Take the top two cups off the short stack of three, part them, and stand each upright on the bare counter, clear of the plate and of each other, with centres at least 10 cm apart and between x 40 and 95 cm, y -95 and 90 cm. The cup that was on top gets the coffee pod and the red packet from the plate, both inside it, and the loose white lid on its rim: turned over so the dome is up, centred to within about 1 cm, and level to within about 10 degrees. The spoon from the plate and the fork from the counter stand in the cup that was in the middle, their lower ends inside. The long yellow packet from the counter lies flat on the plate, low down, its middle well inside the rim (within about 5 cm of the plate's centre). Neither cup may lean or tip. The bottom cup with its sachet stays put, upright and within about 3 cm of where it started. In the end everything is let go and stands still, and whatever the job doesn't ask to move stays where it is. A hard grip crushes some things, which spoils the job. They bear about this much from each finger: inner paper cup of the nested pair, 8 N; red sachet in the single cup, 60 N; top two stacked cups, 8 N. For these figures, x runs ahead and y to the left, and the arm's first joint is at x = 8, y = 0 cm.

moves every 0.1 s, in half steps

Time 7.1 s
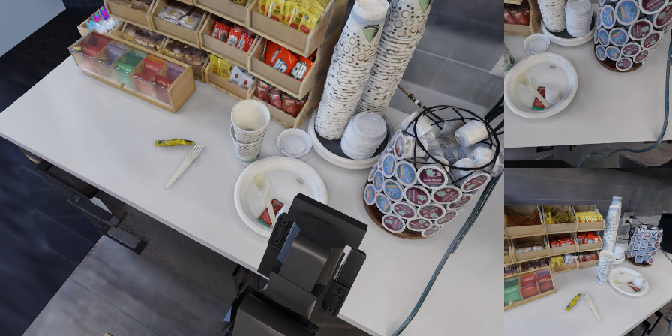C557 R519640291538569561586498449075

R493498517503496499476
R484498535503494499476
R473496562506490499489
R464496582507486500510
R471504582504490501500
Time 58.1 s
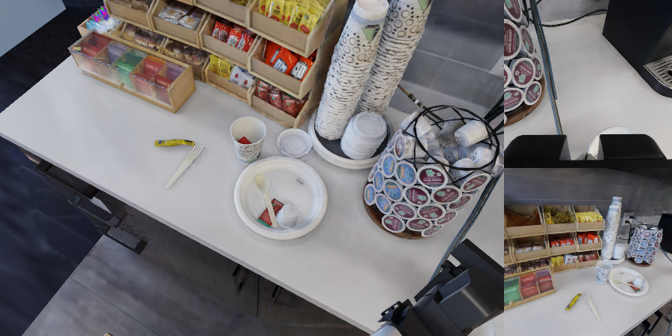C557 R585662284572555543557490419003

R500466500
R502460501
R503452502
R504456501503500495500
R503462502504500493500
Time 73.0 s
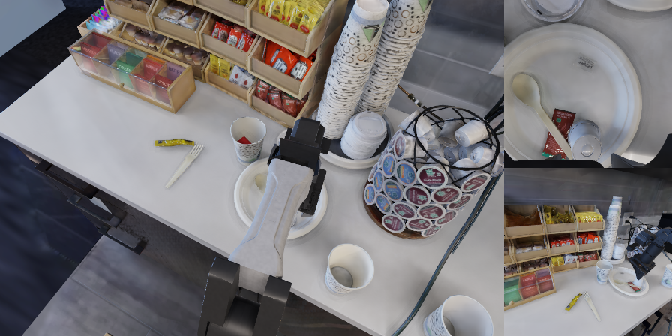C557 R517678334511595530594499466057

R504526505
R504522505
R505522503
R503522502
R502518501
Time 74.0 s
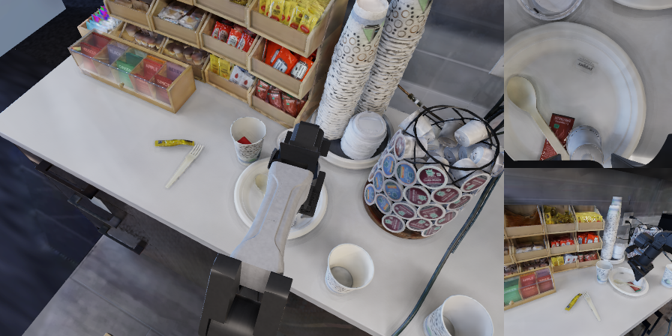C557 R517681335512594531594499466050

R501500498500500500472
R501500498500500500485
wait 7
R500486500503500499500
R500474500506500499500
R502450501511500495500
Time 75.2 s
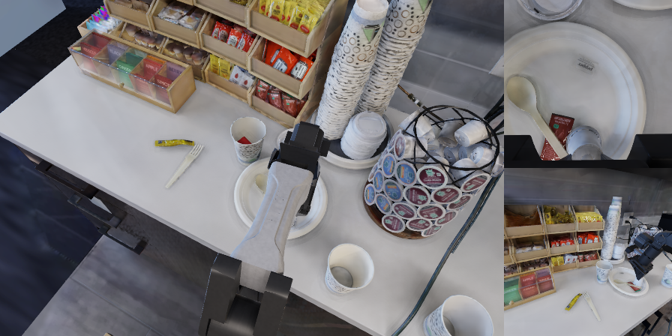C557 R517681335512594531594499466030

R501426503516500494500
R508396491516506494500
R519366482519510493500
R530336462516516494500
R528354466515516496500
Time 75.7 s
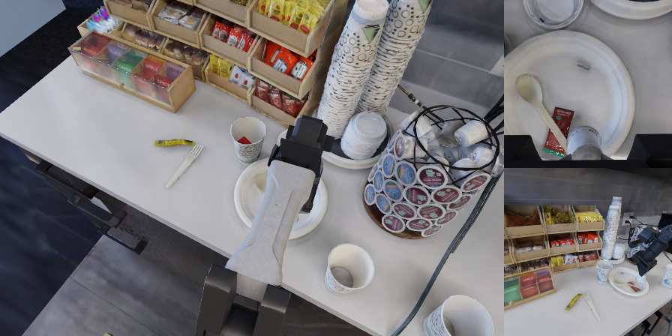C557 R519671333513593534594499465030

R537344452512522496500
R539354427508526498500
R542352408503528499500
R529382421502524501500
R525398423503522499500
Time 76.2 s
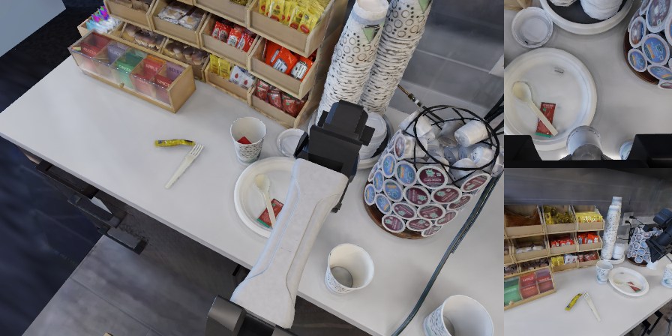C557 R528653325518592536589500454030

R518414423503518499500
R524426415500520500500
R530432409500522500500
R536452404499522502500
R532472406496520502500
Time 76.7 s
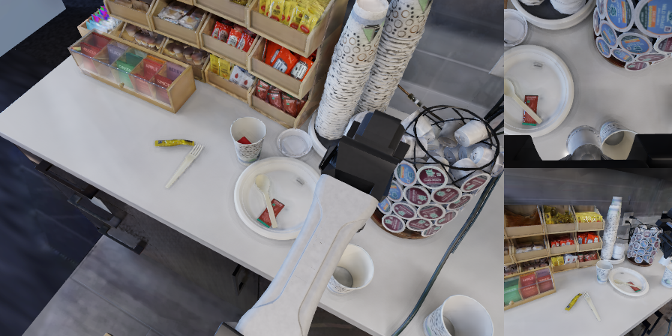C557 R535647312521593531583500445030

R525482420495518504500
R520482438497514501500
R511474459501508498500
R507472464502506497500
R508468470506506494500
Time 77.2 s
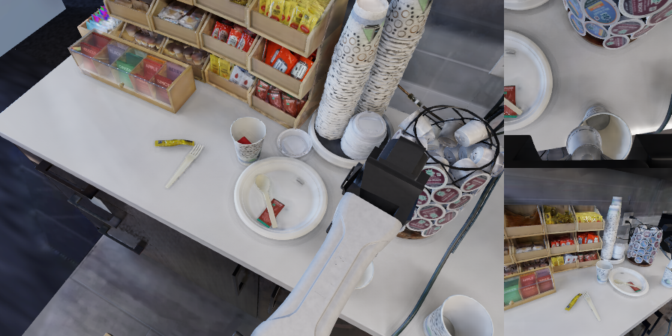C557 R539651303519595524579500439030

R510468471506506494500
R512466475507506493500
R515466481508504491500
R512466482508504491500
R514466483508504491500
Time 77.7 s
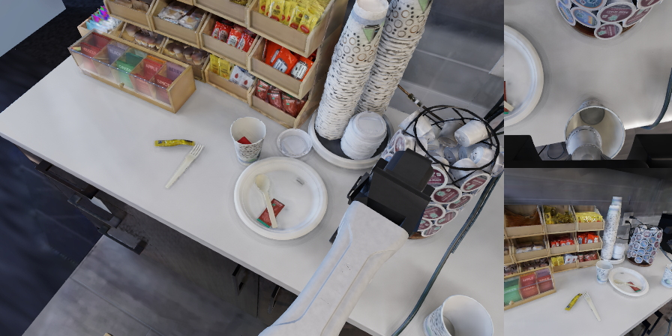C557 R540653299518596521577500437030

R514464483510504492500
R512462489511504491500
R508458491511502491500
R505456496511502491500
R504456498511502491500
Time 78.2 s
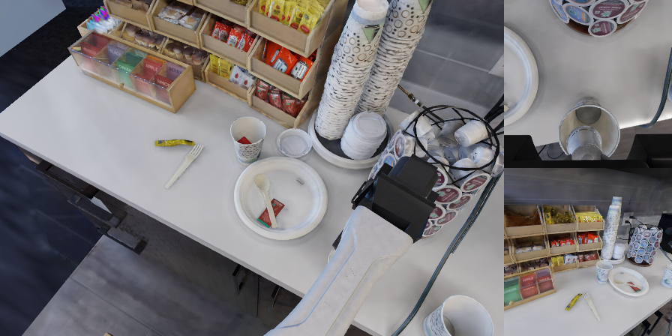C557 R541654298518596520577499436030

R504456498511502491500
R504456498511502491500
R504460498510502492500
R504474498506502494500
R506490499
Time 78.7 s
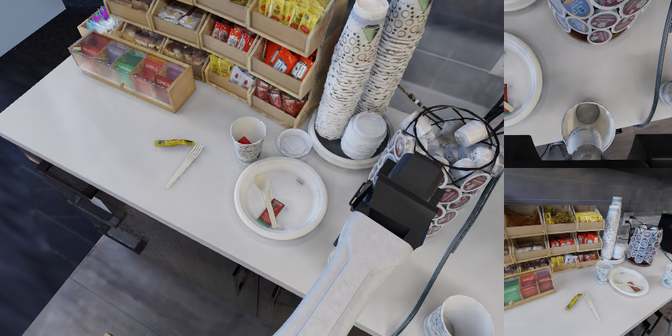C557 R541648297521594525576500435030

R505500503
R504502505
R502502504
R503504502
R502506501
R502504501
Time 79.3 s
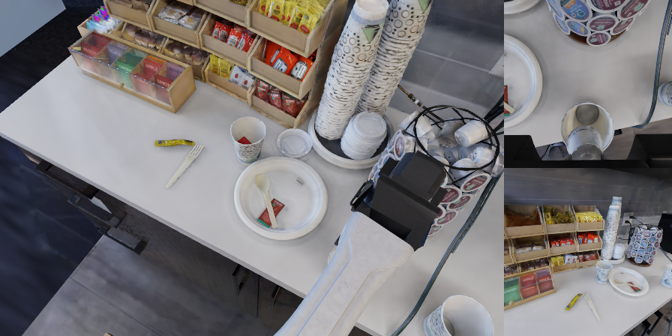C557 R541648297522594526576500435030

R502506501
R500508500
R500510500
R500510500
R500510500
R498508499
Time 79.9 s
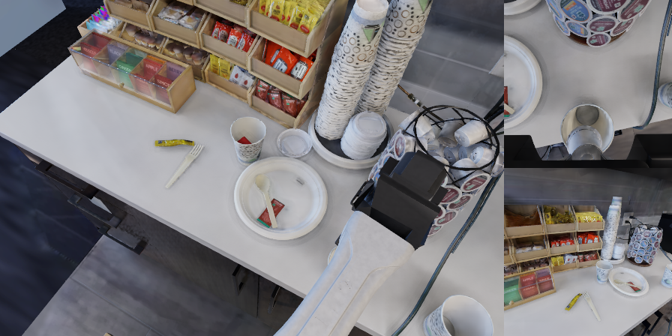C557 R542648298522594525576500435030

R498504499
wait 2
R503514502
R506528506
R509548508
R509566508
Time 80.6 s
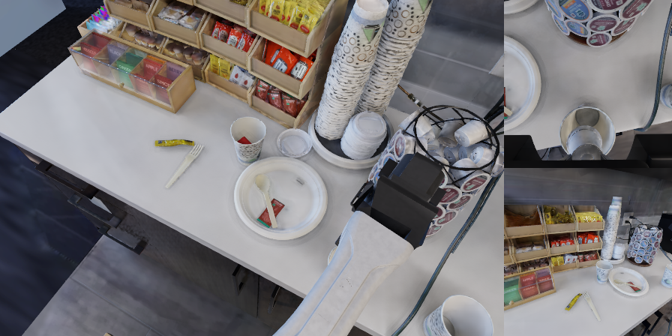C557 R542651298522594525576500435030

R508574506
R508568506
R509544508505500496500
R511534509506500494500
R511526509507500493500
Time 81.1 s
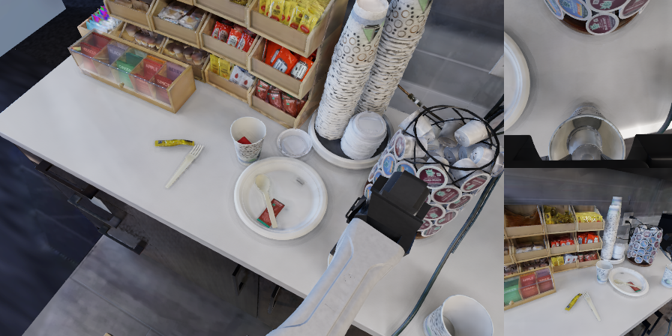C557 R542663298520595523576500435030

R508528506506500494500
R505522503505500496500
R505516503505500496500
R505512503506500494500
R503516499
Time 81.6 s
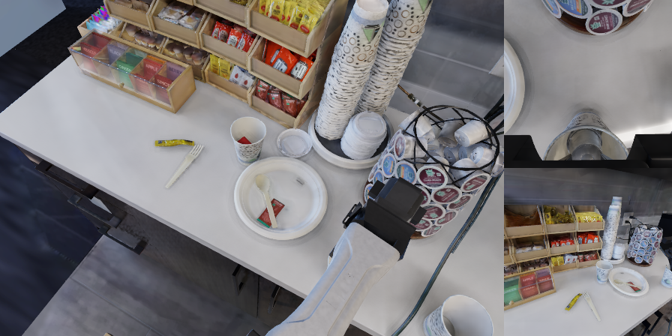C557 R543669299520595523576500435030

R501516498
R501512498
R502506501505500496500
hold
R503496499
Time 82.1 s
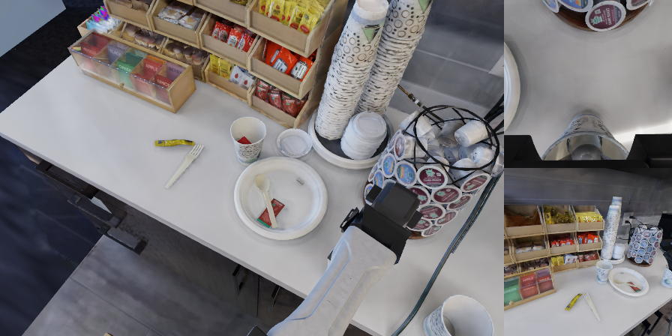C557 R543672299521595523576500435030

R501496498
R499496497
R498494496
R499488497
R502484501
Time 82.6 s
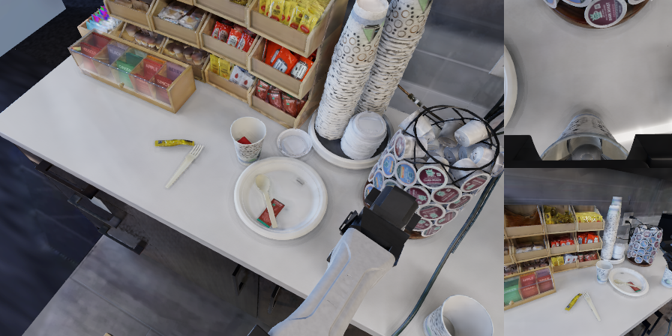C557 R543673298520595523576500435030

R502484501
R502488501
R500494500
hold
hold
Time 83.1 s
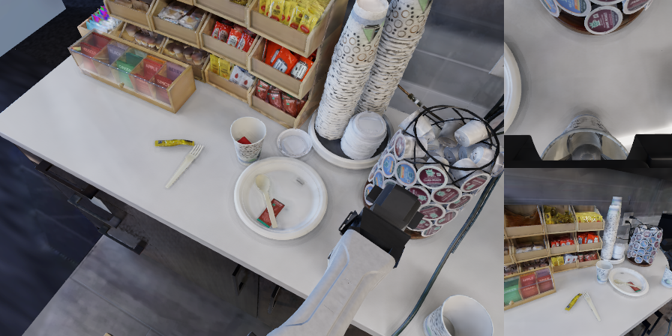C557 R543671299522594525576500435030

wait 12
R498502499499500502509
R498502499499500502509
R498502499499500502505
hold
hold
